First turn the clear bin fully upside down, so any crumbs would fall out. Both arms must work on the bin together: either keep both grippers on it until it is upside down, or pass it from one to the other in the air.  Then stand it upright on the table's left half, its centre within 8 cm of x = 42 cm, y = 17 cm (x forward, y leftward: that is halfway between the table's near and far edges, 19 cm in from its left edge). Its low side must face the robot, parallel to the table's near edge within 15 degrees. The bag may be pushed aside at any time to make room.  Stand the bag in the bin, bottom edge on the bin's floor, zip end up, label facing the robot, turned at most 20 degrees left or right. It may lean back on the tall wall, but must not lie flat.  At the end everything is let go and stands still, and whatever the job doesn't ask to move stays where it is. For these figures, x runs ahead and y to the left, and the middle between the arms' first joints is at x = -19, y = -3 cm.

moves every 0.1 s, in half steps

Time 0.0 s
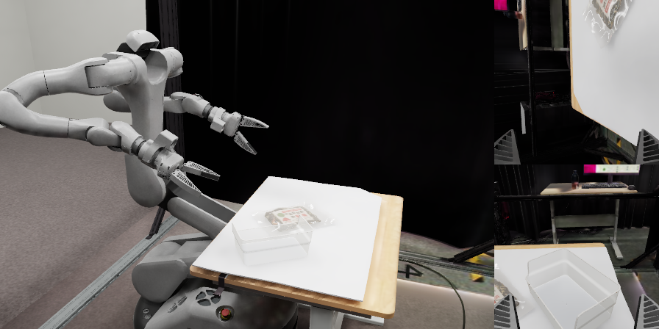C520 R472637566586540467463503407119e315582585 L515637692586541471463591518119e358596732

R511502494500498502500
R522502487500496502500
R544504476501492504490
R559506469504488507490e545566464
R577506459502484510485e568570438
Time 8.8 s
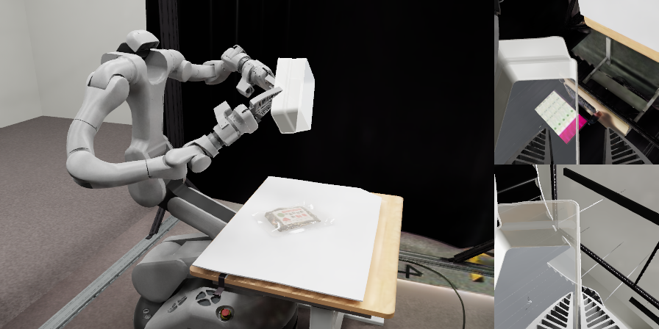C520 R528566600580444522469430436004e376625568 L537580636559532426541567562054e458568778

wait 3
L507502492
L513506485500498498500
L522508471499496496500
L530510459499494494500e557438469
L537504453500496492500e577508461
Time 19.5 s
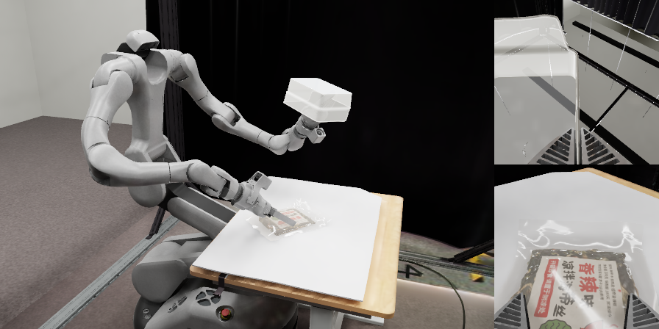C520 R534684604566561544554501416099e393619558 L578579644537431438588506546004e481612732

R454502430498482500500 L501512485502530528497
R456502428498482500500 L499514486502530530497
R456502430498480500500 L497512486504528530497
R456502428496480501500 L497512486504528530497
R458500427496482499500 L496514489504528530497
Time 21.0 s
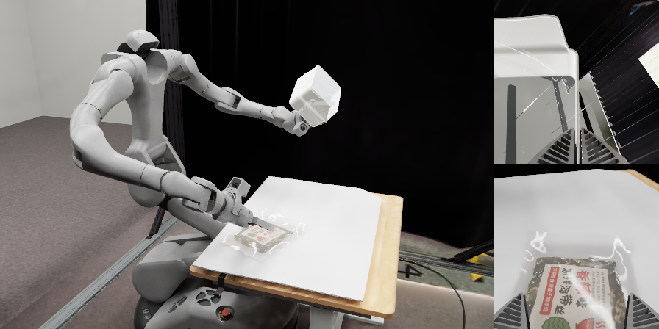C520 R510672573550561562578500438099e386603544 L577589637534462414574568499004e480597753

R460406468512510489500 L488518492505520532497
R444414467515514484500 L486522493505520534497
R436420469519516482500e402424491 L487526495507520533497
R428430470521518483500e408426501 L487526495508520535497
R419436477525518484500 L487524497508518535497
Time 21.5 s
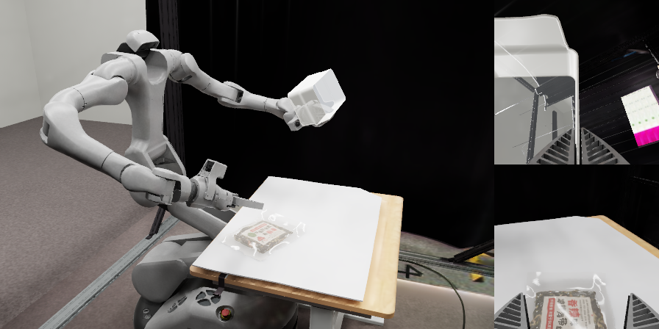C520 R502648564566543562570496428099e368589541 L574595636529476407549587493004e483590755

R419440477525518484500e402498540 L487520497506514529497
R421434476527518482500e398534557 L487518499505512525497
R428458479524518489500e412544556 L489512498504508520497
R446490487518512496500 L492508500503506514497
R479492498508504498500 L487516499507510521497
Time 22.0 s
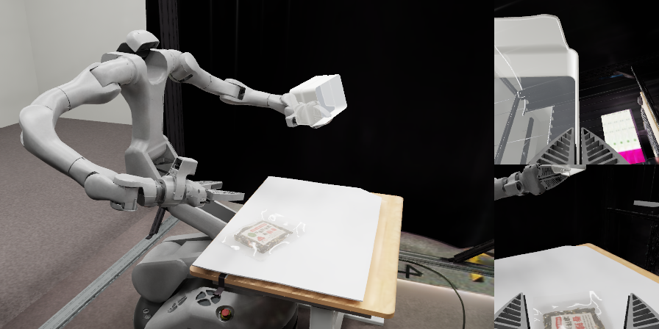C520 R489637560576528559561501421099e352592549 L572599636525486404530595494004e484587755

R498488498 L484526499509512531497
R502490502e498516509 L482524502510512535497e509490494
R502490502e498518511 L482528502510512535497
R506486499 L478528501510512535497
R506488501 L480528500512510534497
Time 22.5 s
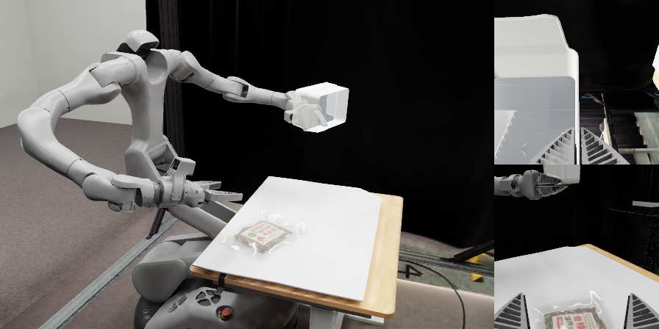C520 R489637560576527559561502421099e351594551 L569608636519502402499600502004e487584754

R504490499 L480526502512508534497
R504490499 L481528506513508534497
R502492500 L481530508515506534497
L484526510515504534497
Re500514508 L484528510515502534497
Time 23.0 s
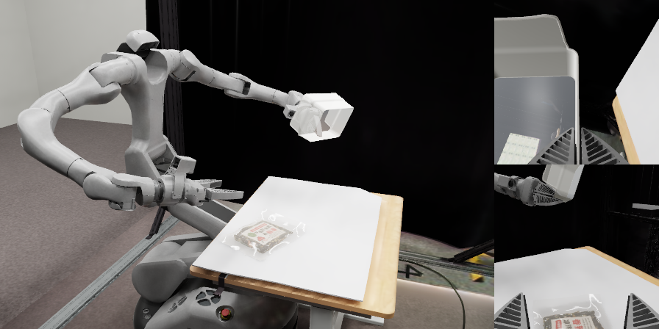C520 R489636560576526559561501421099e352595551 L564617638511520403467593515004e490579753

Re500514508 L481530508515502532497
L482532510517502531497
L482532510517500533497
L482530510517498531497
L480534512519498531497
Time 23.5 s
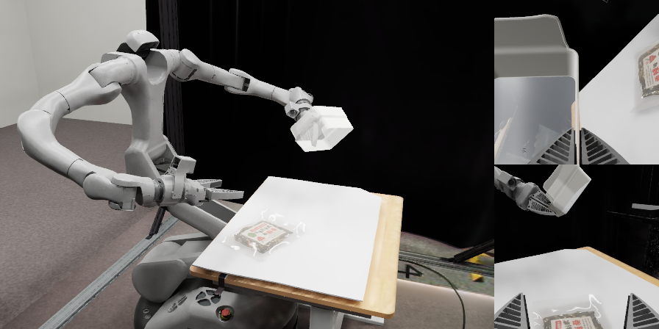C520 R489636560576526559561501421099e352596552 L559627641502537407441576528004e490575755

L481538514521496532497
L482536512521496530497
L481536514521494530497
L481536514521492530497
L479540517522492528497e497494505
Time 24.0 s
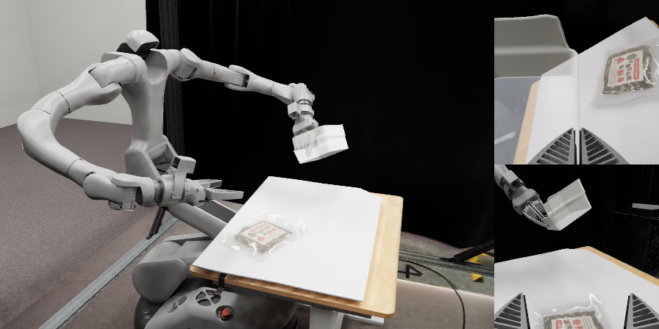C520 R489636560576526559561501421099e352596552 L555637645495554416421550537004e490571756

L479540517522492528497e498496502
L477544517524490527497
L477544515524488527497
L479538517526486525497
L480540521525486523497
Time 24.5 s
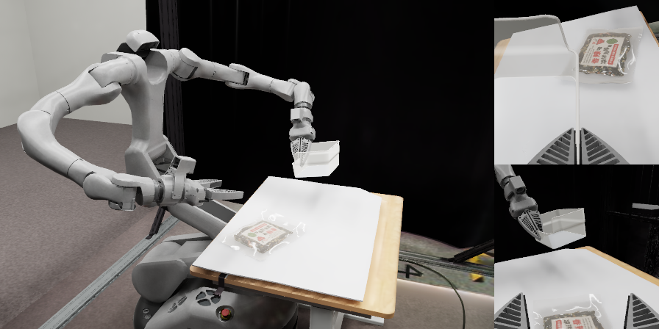C520 R489636560576526559561501421099e352596552 L550649650488569429409520535004e490569756

L482540520525486521497
L482544522527484521497
L477554515517492513497
L471562508507498503497
L475558505
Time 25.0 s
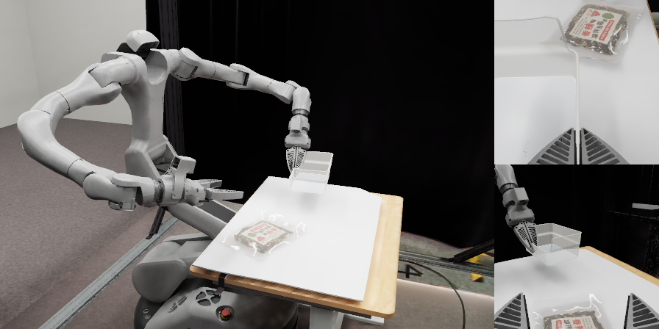C520 R489636560576526559561501421099e352596552 L546660654485577438404505528004e491569755

L477544507
L488522503
L494510501
hold
hold
L500524498502500500497
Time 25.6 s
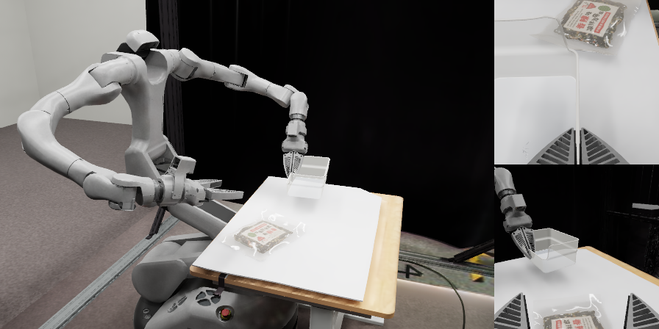C520 R489636560576526559561501421099e352596552 L543665654485577438404504528004e490571755

L499546496
L497556495500498500497
L497556495
L496544499
L498530498
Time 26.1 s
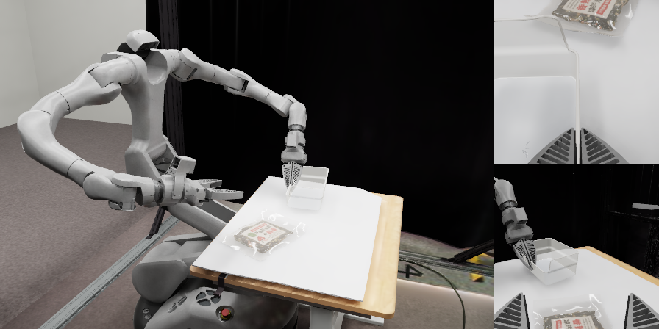C520 R489636560576526559561501421099e352596552 L543677654486578439404504527004e491576753

L500518498
L500514498
L500508498500500500540
L500504498500500500540
L500504498500500500532
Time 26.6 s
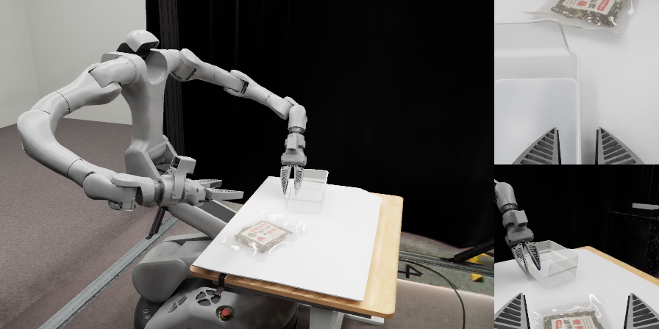C520 R489636560576526559561501421099e352596552 L543679654486577438404504527040e491577752

L500504500500500500509
hold
hold
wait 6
L501490506
L503482512
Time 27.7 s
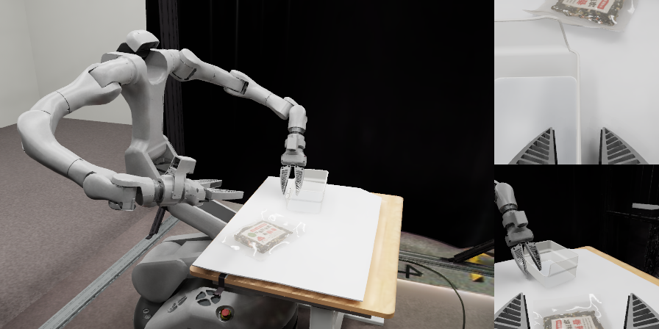C520 R489636560576526559561501421099e352596552 L543680654486578439404504527046e491577752

L505464522
L508446527
L510430535
L511422543
L503412514494506491500
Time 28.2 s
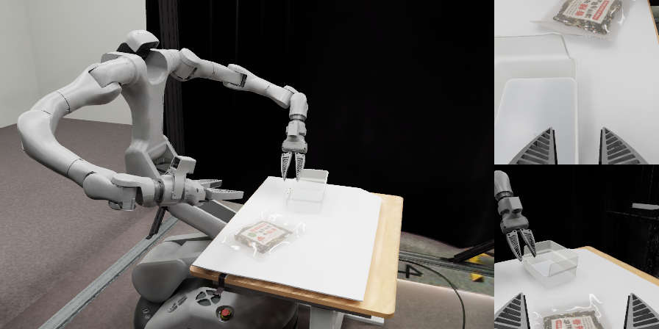C520 R489636560576526559561501421099e352596552 L544668662485578439404504528046e488571757

L492404483488514482500
L482434463481520478500
L479470460480522474500
L473494459482522473500
L473498459482522473500
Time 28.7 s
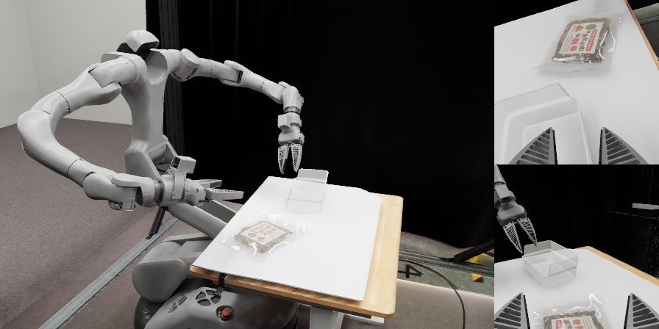C520 R489636560576526559561501421099e352596552 L541656655490571430413527540046e484567762

L475498458482520471500
L475498460483520469500
L471498461483520469500e485526507
L473496459483518469500e485530507
L461510459486518472500
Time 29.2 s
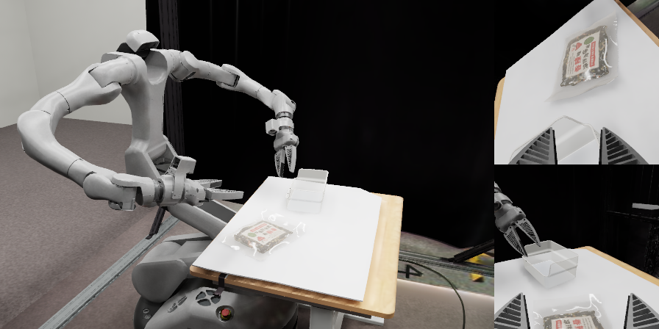C520 R489636560576526559561501421099e352596552 L536655644498561421434559547046e481572764

L464508459487518470500
L472498457485516466500
L472494457485514466500
L470496457487514466500
L473496459488512466500e484528503
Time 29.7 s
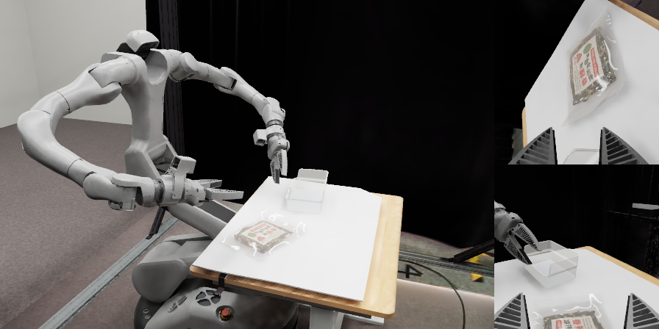C520 R489636560576526559561501421099e352596552 L530655634505551414463581546046e479577764

L473496459488512466500e482532504
L464508459489510468500
L471508459490508465500
L479504460490508463500
L482538463491506469500
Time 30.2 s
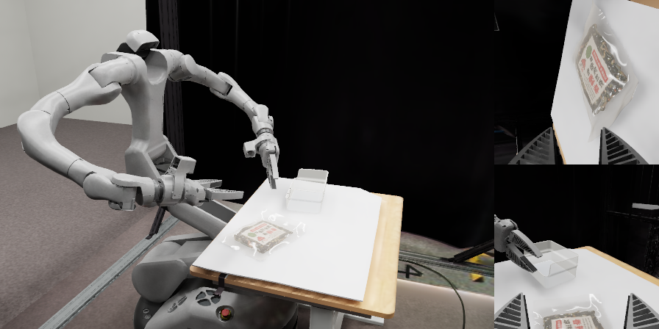C520 R489636560576526559561501421099e352596552 L524658625512541410495591541046e476584764

L485574466492504473500
L489588478496502480500e484578473
L494580483496500489500e484570473
L493562487497498495500
L494544491
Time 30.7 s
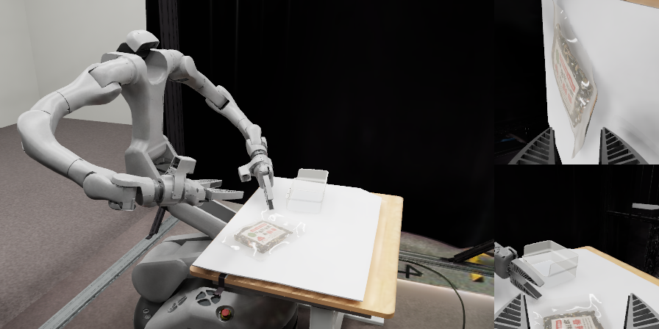C520 R489636560576526559561501421099e352596552 L521676620515536408509592538046e474598759

L505518497
L504506499
L506498501
L504498501
L504498499
L504498499
L504498499
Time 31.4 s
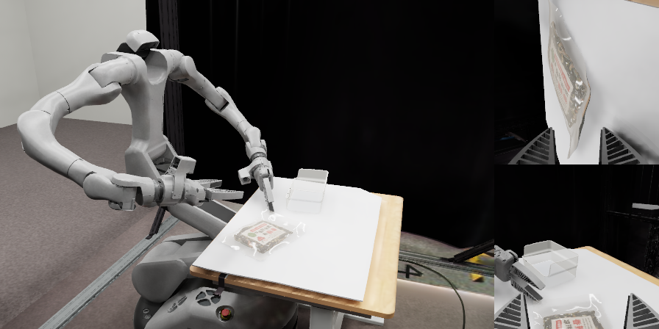C520 R489636560576526559561501421099e352596552 L522678620516536408509592538046e474600758

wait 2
L504506479
L503512458
L506510454
L511502457
L512498459
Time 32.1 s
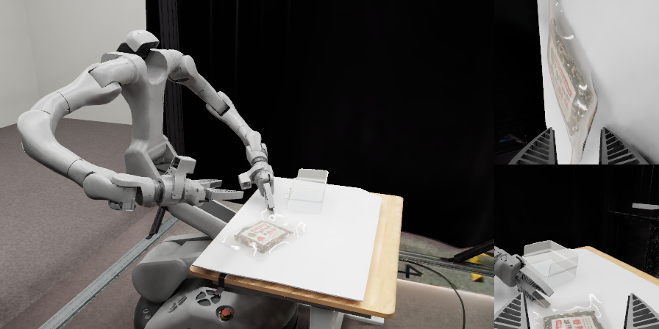C520 R489636560576526559561501421099e352596552 L522680612516536408509592538046e475604753

L510498459
L508498470
L508498478
L506500489500500498460
L505500495500500498460
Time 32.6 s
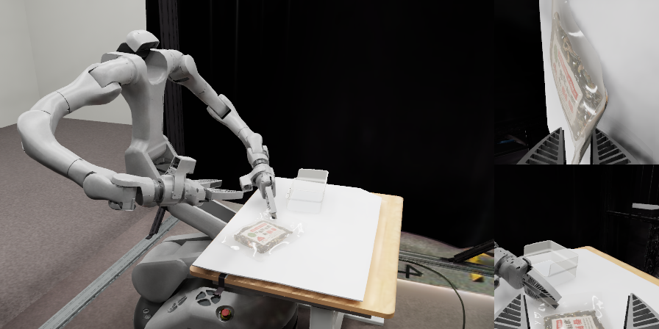C520 R489636560576526559561501421099e352596552 L523680605516536408509592537015e476607748

L504500499500500500474
hold
hold
hold
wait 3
L500486500
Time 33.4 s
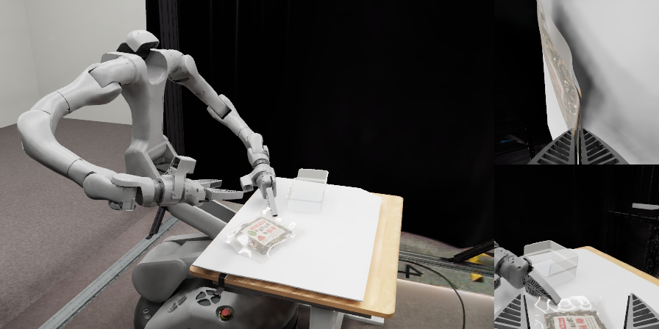C520 R489636560576526559561501421099e352596552 L524679605516536408509592538003e477606749

L500472500500500498498
L502442500497502497498
L504426499497500497498
L508406498507500486498e493476532
L511394496518500478498e497470531
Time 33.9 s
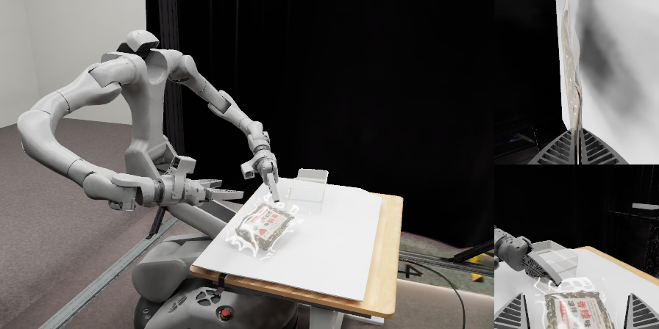C520 R489636560576526559561501421099e352596552 L526663605518538409516590541003e477602753

L510390492523500475498
L514390489525502474498
L525384484524502470498
L529384482526502468498
L529390482522508471498
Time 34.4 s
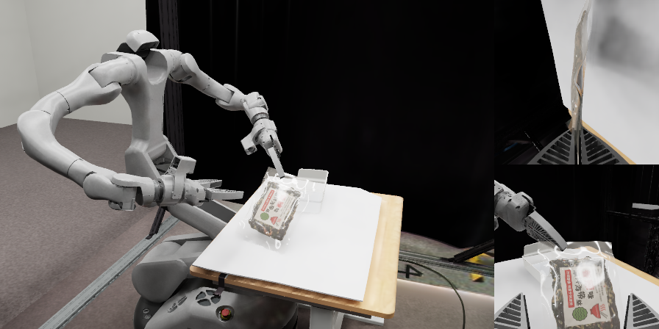C520 R489636560576526559561501421099e352596552 L530639603528554420535572560003e484593752

L524394480521516473498
L523410485521522473498e550458458
L528416486518524471498e548454459
L522424487517526474498
L518428490517526474498
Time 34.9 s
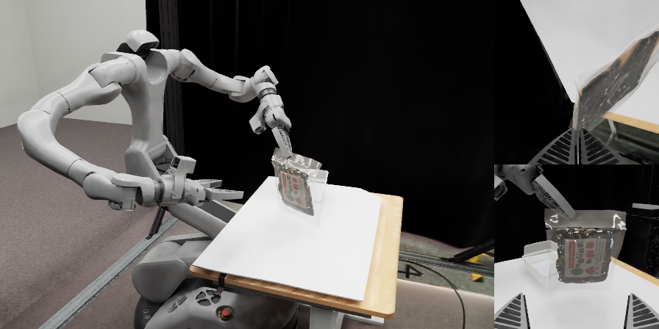C520 R489636560576526559561501421099e352596552 L535621600525562426561550562003e495581743

L517428494517526474498
L513432495519524473498
L515434505518524471498
L517436513516524472498
L520446528516524472498
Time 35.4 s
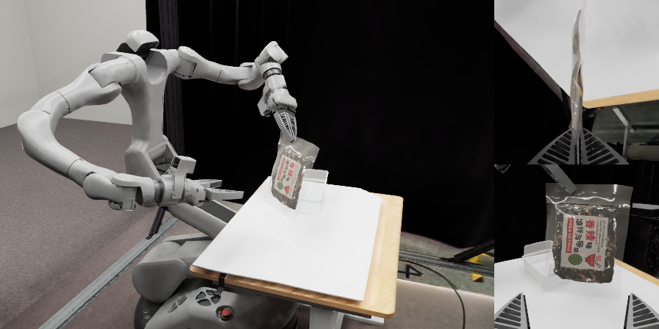C520 R489636560576526559561501421099e352596552 L537608602523569431582525552003e502566737

L524450536516522470498
L527458547514522468498
L528462555514522468498
L525476566514524470498e484468540
L523478571512524469498e475468555
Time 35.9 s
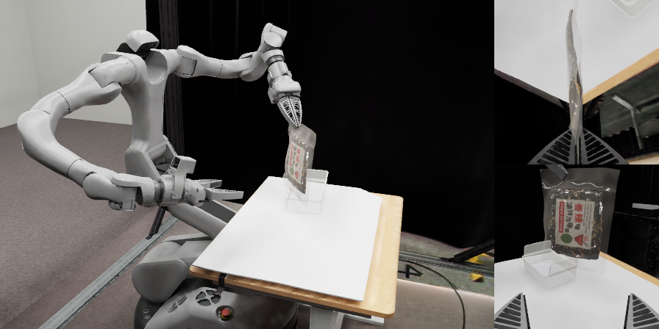C520 R489636560576526559561501421099e352596552 L542600613526570434593499536003e501558740

L529482580511522467498
L527492580510522469498
L524506583510522469498
L526502584507522468498e418458595
L528502584505522466498e411462589
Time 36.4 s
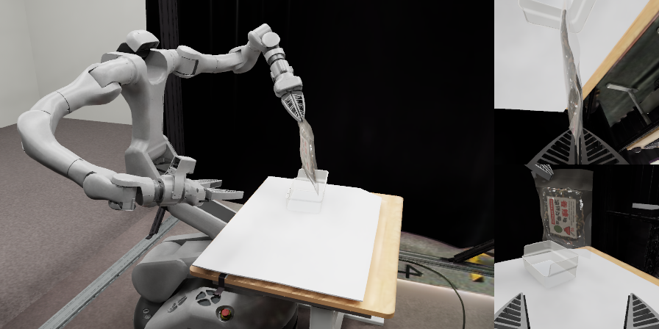C520 R489636560576526559561501421099e352596552 L549599633532567433594469514003e487552760

L536490582503522465498
L531504577503522467498
L530510573503522469498
L529510567501524467498
L525538566504524471498
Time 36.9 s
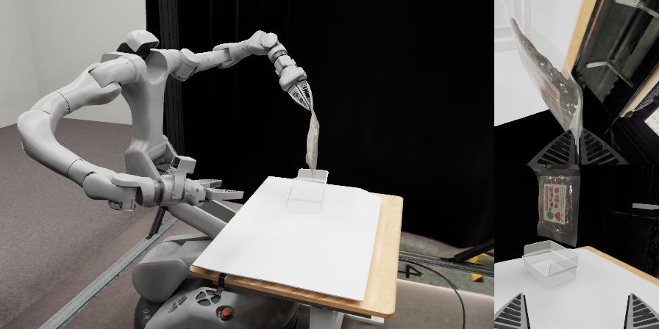C520 R489636560576526559561501421099e352596552 L558592648538556427582443499003e470550772

L518560564504528471498e452558523
L521560567502534463498e460580523
L513562559501534465498e468596521
L503566553500530469498e477600515
L495566534499518484498e486572509
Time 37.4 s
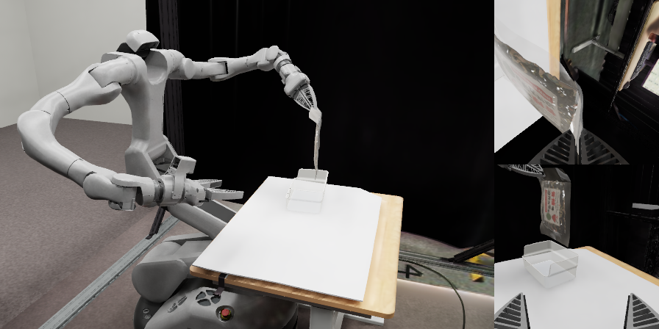C520 R489636560576526559561501421099e352596552 L563598657536546419563424485003e464565775

L494532510498510492498
L498506502499506494498
hold
hold
hold
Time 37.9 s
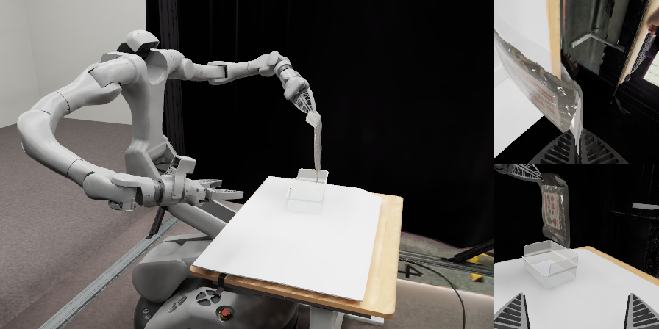C520 R489636560576526559561501421099e352596552 L562600658534544417561422484003e463568776

hold
hold
hold
hold
hold
hold
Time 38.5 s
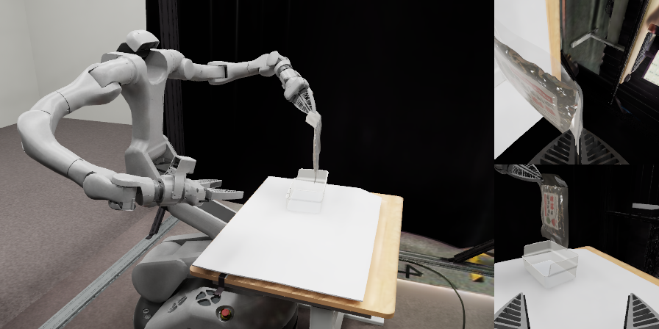C520 R489636560576526559561501421099e352596552 L562600658534544417560422483003e463568776

hold
hold
hold
hold
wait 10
L500506502498500500498
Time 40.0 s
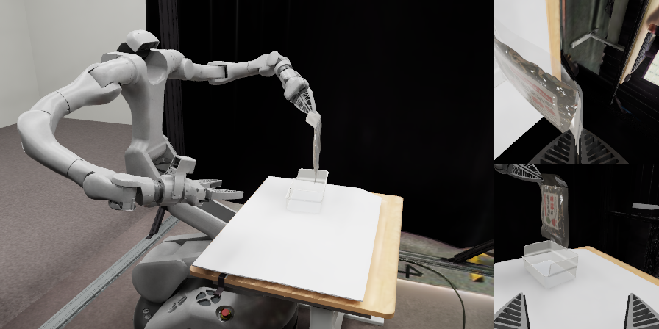C520 R489636560576526559561501421099e352596552 L562600658534544417560422483003e463569775

L501510504494500501498
L504518509491502504498
L505524513487504505498
L506542509489502506498
L507558503495500507498
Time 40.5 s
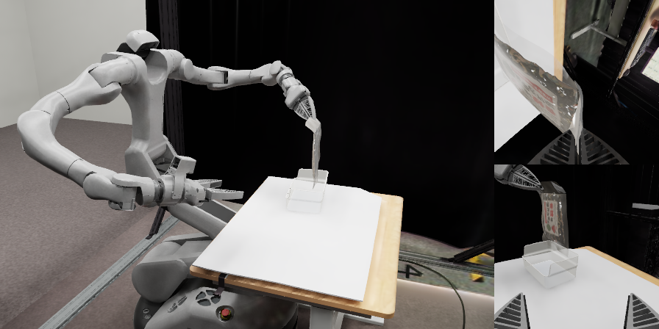C520 R489636560576526559561501421099e352596552 L563609660531540413563424487003e464575775

L510566500499500506498
L512562497499500506498e518506488
L514560497499500506498e520502488
L514556499501500506498
L514534499
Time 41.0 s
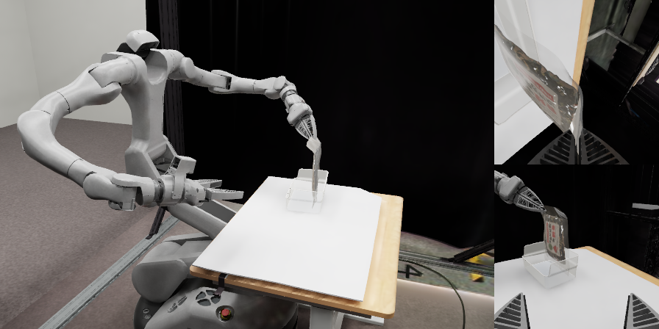C520 R489636560576526559561501421099e352596552 L565627660528543414568428486003e468578772

L507520496498498502498
L503512497499498504498e509490496
L504516499e511486496
L507504505
L505500503
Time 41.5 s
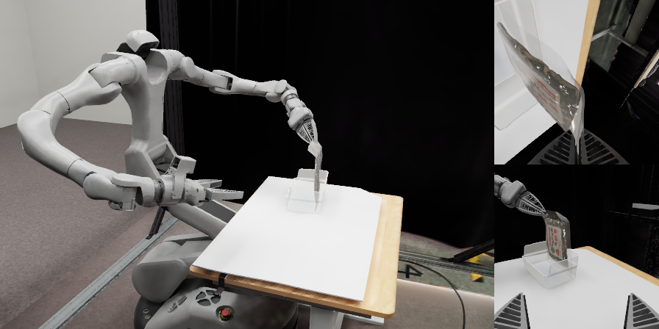C520 R489636560576526559561501421099e352596552 L565630659527543414569429487003e470579770

L510502500501500504498
L520502496
L527500494501500506498
L533500493503500505498e533492481
L533500493503498505498e535484480
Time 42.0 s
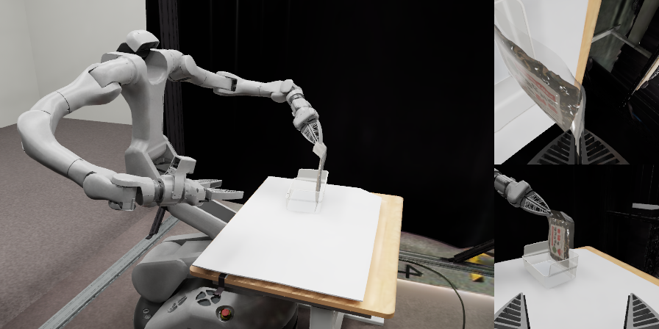C520 R489636560576526559561501421099e352596552 L570630658525544414572432486003e475580767

L530498498503498505498
L522498499
L518500498
L510500500e513484495
L504500501e510482498
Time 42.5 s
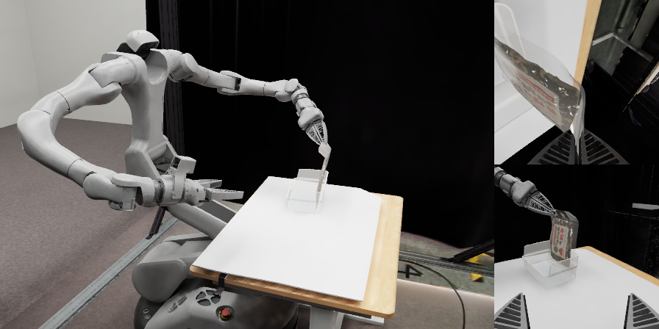C520 R489636560576526559561501421099e352596552 L574631657525545414573433486003e479578764

L501498504
hold
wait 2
L500496500
L500492500
L498488500
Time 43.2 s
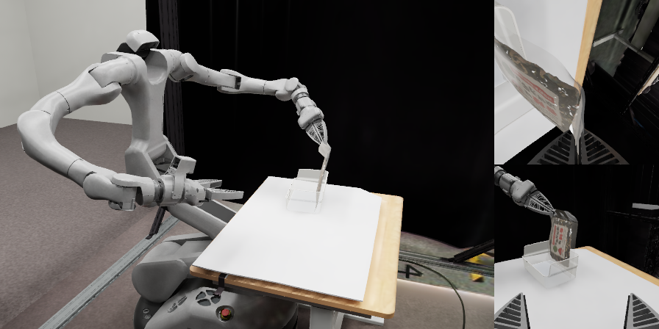C520 R489636560576526559561501421099e352596552 L574630657525546415573434485003e479576765

L498486500
L500488500e504480501
L502490498e506480501
L504490499
L502496500
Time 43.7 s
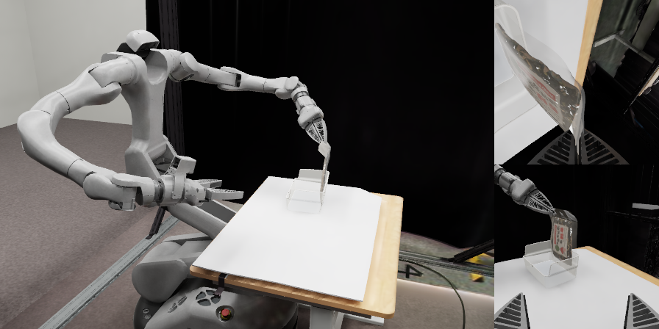C520 R489636560576526559561501421099e352596552 L574629658525547415574434485003e479574765

L500502498
L502504498
L502504500
hold
hold
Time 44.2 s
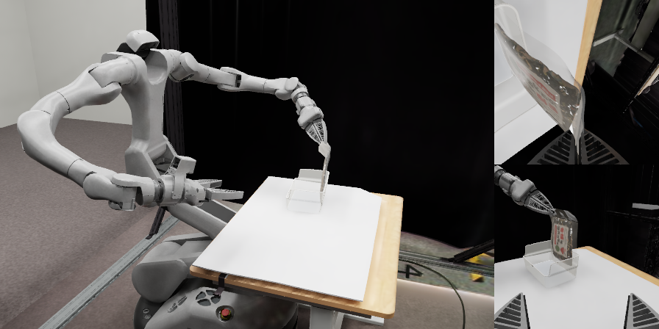C520 R489636560576526559561501421099e352596552 L574630658525546415574434486003e479574765

hold
L500502498500500500540
L500502500500500500540
L500502500500500500540
L500502500500500500528
L500502500500500500519
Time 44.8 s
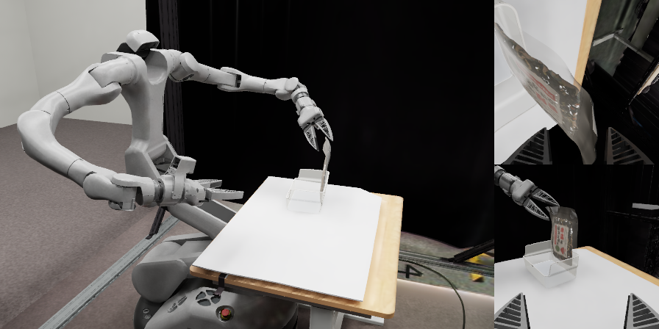C520 R489636560576526559561501421099e352596552 L574630657525546415573434486060e479574765

L500502500500500500508
hold
hold
hold
hold
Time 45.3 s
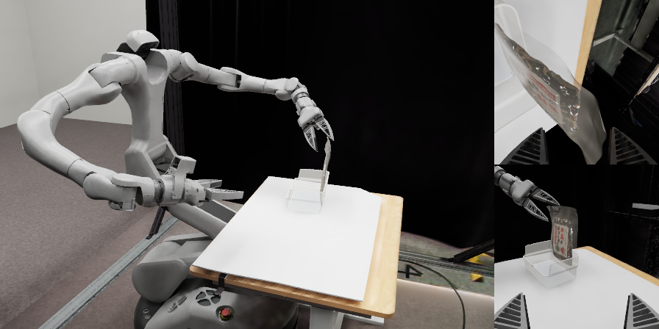C520 R489636560576526559561501421099e352596552 L574630657525546415573434486065e479574765

L496494511
L494488522
L493482526
L491480524
L491486516
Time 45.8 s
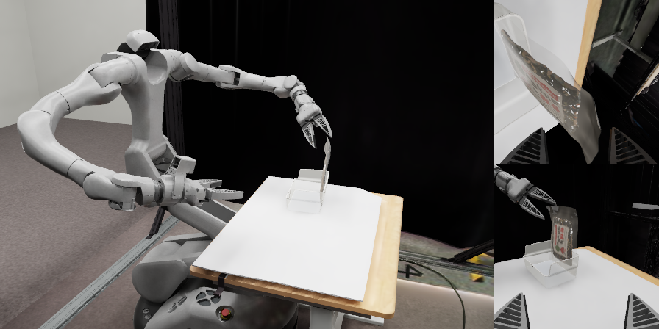C520 R489636560576526559561501421099e352596552 L573628663525546415573434486065e477571767

L491486516
L488482519
L487480523498500502500
L487482523
L488484521
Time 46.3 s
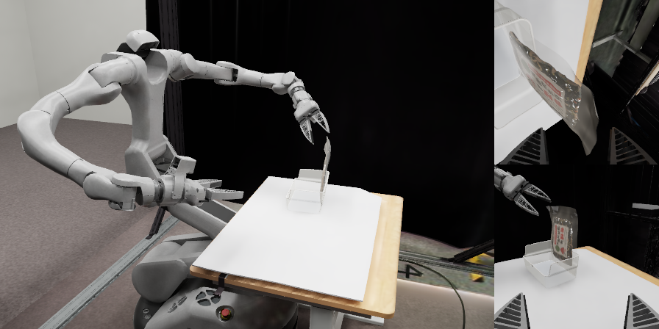C520 R489636560576526559561501421099e352596552 L571625668525546415574434486065e474567769

L485484517498496502500
L481482516495492503500
L478488519497492505500e469468517
L476492522497492505500e466480515
L473512518498492509500
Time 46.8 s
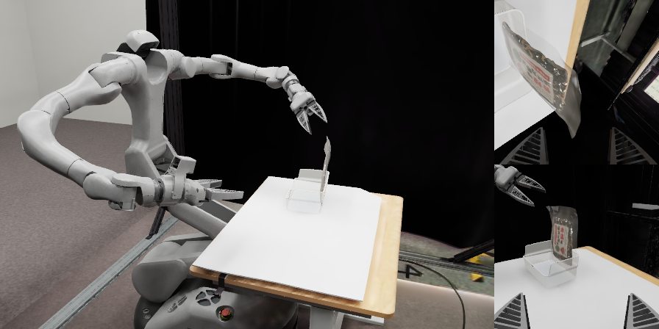C520 R489636560576526559561501421099e352596552 L569617672531542414574433494065e468561773

L467532517501494512500
L472524514500496510500
L474526512498496511500e474518514
L477518509498494509500e471534518
L479516509498494509500
